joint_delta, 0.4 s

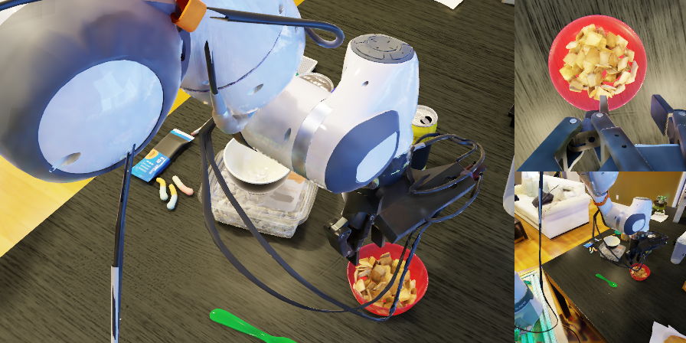R joints -10 27 6 -119 -12 148 -80, 594 -43 113, 3 -6 -100, -100 8 -4, 45. Camera 107 -359 862, 46 52 -73, 75 -66 0

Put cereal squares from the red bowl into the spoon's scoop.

R473557525588538446464499
